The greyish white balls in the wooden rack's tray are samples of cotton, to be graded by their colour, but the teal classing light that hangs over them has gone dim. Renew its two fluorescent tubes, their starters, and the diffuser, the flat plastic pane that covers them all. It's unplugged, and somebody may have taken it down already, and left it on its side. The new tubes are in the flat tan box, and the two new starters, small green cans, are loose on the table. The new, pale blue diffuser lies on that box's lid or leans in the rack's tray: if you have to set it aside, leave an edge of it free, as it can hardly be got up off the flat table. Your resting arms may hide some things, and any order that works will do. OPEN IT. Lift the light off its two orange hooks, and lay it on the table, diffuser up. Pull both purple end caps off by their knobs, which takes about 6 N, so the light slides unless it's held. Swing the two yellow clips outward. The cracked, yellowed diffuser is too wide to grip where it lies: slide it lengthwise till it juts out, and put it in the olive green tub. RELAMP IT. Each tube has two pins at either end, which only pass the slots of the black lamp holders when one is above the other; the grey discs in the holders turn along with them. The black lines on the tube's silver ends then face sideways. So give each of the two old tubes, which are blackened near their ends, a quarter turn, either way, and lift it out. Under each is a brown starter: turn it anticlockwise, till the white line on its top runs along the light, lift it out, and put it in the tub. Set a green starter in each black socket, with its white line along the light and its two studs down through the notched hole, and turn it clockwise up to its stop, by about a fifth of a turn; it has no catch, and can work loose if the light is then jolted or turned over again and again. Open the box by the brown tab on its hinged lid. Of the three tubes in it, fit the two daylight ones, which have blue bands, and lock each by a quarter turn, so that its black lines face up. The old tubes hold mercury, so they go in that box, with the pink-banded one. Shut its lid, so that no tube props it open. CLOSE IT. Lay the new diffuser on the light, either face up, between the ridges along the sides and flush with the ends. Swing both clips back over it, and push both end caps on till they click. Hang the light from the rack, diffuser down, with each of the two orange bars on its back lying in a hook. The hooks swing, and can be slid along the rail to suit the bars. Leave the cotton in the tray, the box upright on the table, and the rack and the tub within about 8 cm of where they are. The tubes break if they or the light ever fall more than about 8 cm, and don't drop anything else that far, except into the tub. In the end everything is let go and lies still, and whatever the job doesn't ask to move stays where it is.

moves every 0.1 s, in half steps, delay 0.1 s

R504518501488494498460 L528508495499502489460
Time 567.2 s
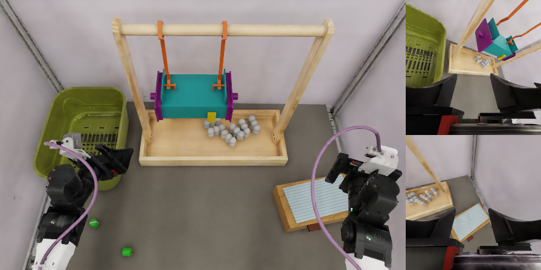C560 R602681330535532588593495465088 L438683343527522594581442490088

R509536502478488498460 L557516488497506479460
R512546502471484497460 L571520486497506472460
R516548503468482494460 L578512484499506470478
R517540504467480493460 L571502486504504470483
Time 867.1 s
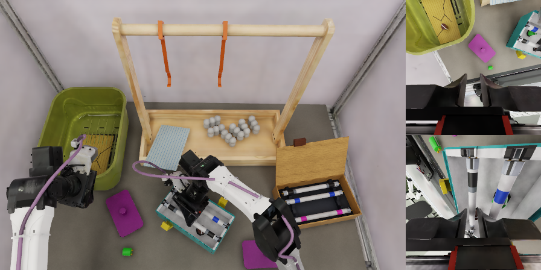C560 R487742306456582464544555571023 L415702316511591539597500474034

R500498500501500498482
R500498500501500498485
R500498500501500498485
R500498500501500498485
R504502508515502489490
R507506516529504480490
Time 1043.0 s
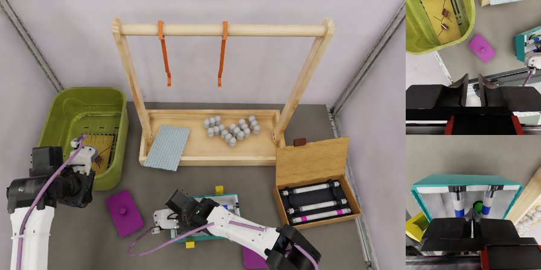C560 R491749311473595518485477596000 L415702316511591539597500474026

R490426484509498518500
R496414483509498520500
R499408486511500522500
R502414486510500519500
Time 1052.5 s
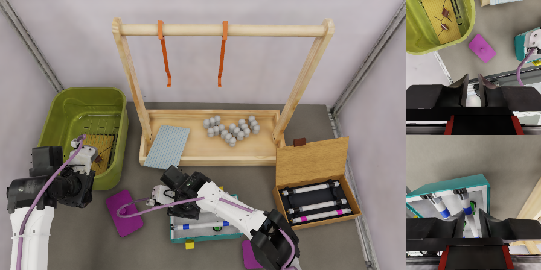C560 R489747316479598502509500600032 L415702316511591539597500474026

R501494498
R501494498
R503496500
R501498498500500500507
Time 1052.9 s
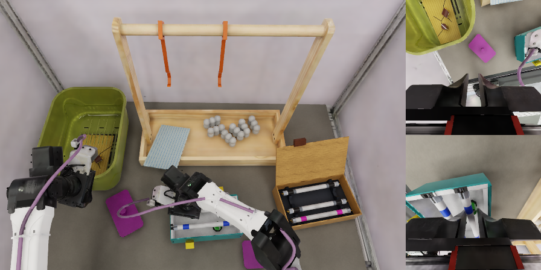C560 R489746316479598502509500600028 L415702316511591539597500474026

R501500498498500499507
R501502498498498499506
hold
hold
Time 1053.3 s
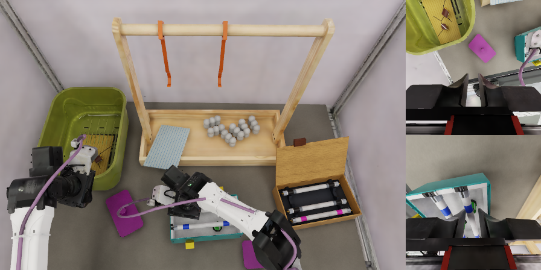C560 R489746316478598502509500600034 L415702316511591539597500474026

hold
R506490492495496496500
R512476489495494493500
R510462491497494495500
R503450497498494499500
R492444509505494504500
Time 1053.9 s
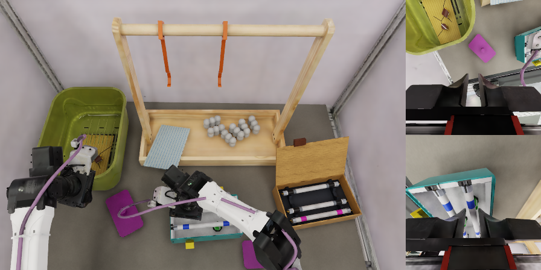C560 R491744315482598500507501600034 L415702316511591539597500474026

R485442518508494506500
R494448508521490509500
R505454494532486511500
R523466472532484508500
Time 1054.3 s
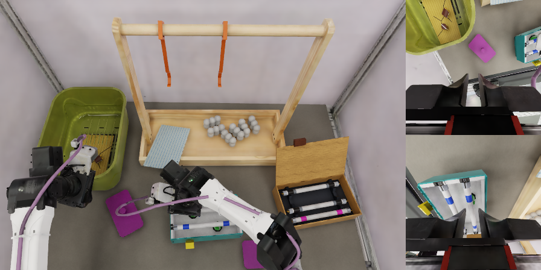C560 R491737316479598503504498600034 L415702316511591539597500474026

R522468467529484509500
R509474476525486508500
R502490491519490505500
R502498494516492503500
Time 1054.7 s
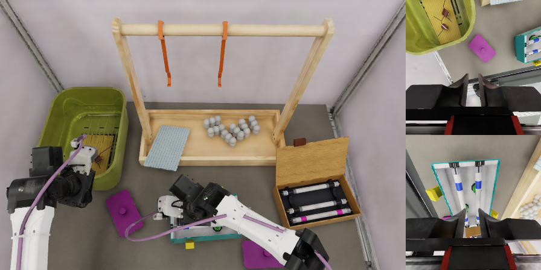C560 R497732309476596512497487599034 L415702316511591539597500474026

R502502491513494503500
R503498490513494503500
R500492490512494505500
R498492493512494505500
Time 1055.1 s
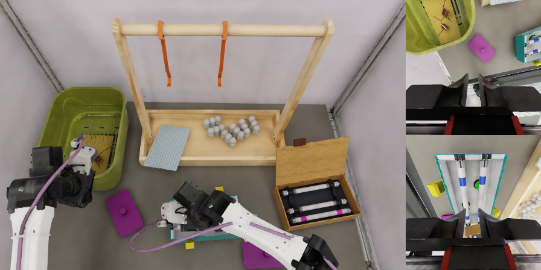C560 R500732307476596515494483598034 L415702316511591539597500474026

R498496493512494505500
R499500492510494503500
R498500493510496503500
R493498499507496504500
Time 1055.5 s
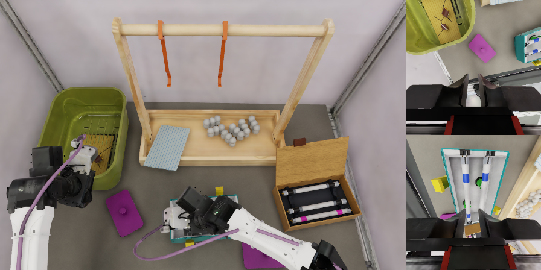C560 R501731305475595518491479597034 L415702316511591539597500474026

R489500504507498504500
R488502505506498502500
R488504505
R489504504
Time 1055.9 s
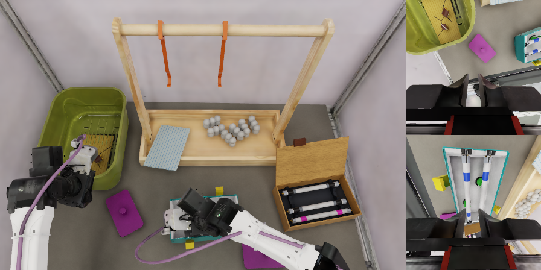C560 R502730305474595519491478597034 L415702316511591539597500474026

R490504502
R493504502
R496504502
hold
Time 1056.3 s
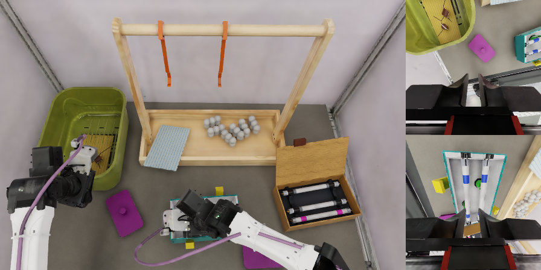C560 R500730305473594521490476597034 L415702316511591539597500474026

hold
hold
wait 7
R524494515498514506534 L510504503506492489500
R548484532498528512534 L519508505512482479500
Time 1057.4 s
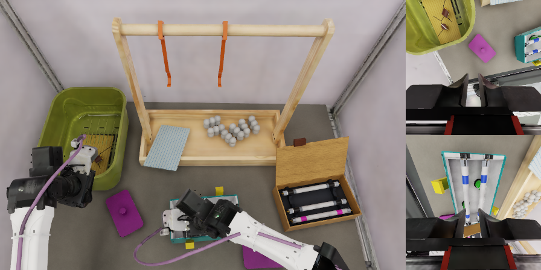C560 R500730305473594521490476596038 L415702316511591540597500474026

R552480535498530514525 L522510505515480476500
R564464542502538520500 L526508503519476471500
R560452540504538524500 L530504504521472468500
R553456533502534523500 L527506505520474470500
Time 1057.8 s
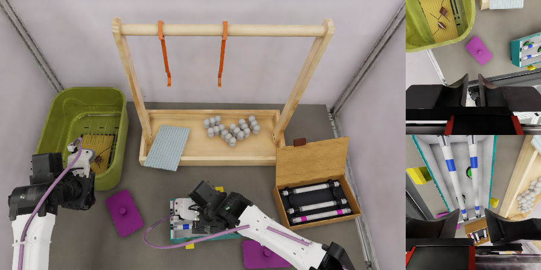C560 R509730311475594525504475597067 L416705315514589544598493482026

R559458536501536524500 L530508507520470467500
R563462540501538524500 L531510513521468465500
R554468529501532521500 L528510513520472467500
R556462533502534523500 L530508517521472465500
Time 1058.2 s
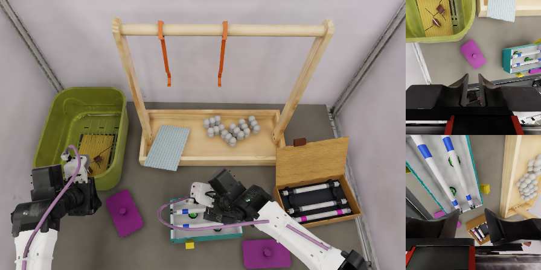C560 R519726317474591531522475594067 L420708314518584552598482495026

R556460533502534525500 L533506522522470464500
R548464530501532524500 L531506523520474467500
R556462536502534525500 L532506527521472465500
R556460536504536524500 L536504532524472465500
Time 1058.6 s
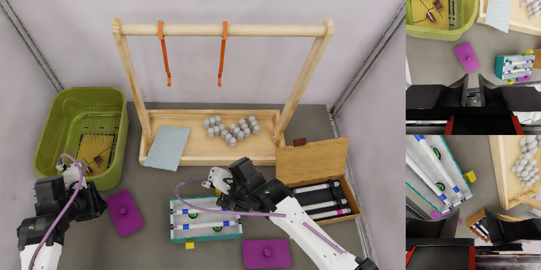C560 R529722323474590536539476589067 L423712314521577560595469508026

R546460533504530524500 L533504530521474468500
R550454537505534525500 L534502534522474467500
R552446543508536528500 L532498540525470466500
R544442541510532526500 L529500537523474469500
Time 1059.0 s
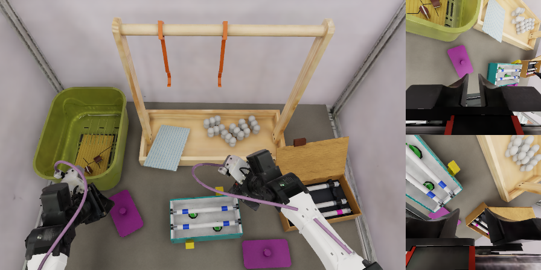C560 R539721328475589539554480582067 L427716316522570568588456517026

R550434547512534526500 L528500539523470469500
R548432548512534526500 L524496546524466468500
R544438541511532525500 L521496544523468472500
R551442545511534525500 L521498544524468471500
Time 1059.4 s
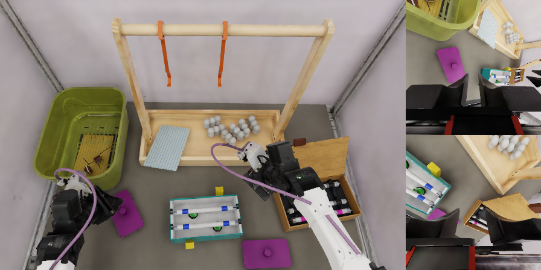C560 R548717334476586545569482570067 L432720318523563574578443524026

R554448545508536525500 L520494548526464469500
R545456540505532522500 L517492545524468471500
R552454543505534522500 L517492548526466469500
R554454542504536524500 L518490554528464466500
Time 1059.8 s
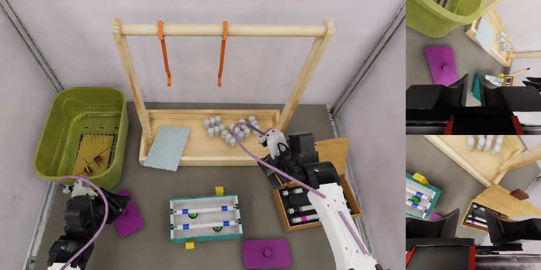C560 R558712340479583552581485556067 L436724322521556580567432529026

R547458537504532524500 L514490548526466469500
R555456540505534522500 L520494551525466466500
R555456540504536524500 L519488555528464466500
R547456537505532522500 L517488551527466468500
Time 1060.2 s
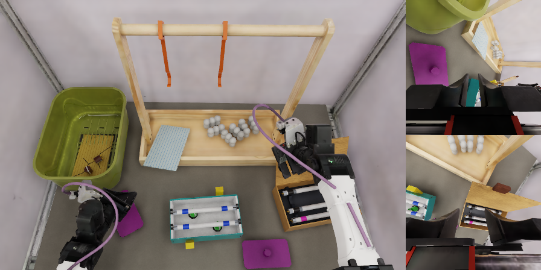C560 R567708346483581556590490542067 L440727326517548586554423533026

R554456545508532522500 L517488551527466468500
R554456548510532519500 L516482555528464466500
R553454552513530519500 L516482555528464466500
R538484558508522515500 L527490561529462462500
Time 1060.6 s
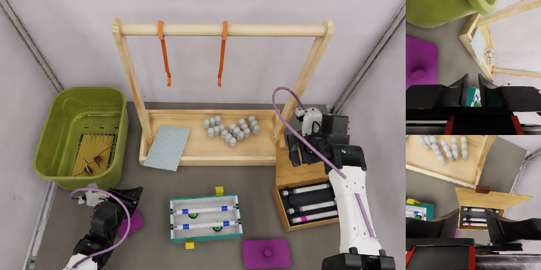C560 R577705353487579560596495527067 L445732331512542590540415535026

R518512559505514512500 L533494569531460456500
R502516551505506509500 L523484560531466463500
R498502540509504508500 L521486559529468465500
R498478527513504506500 L520476561530470467500
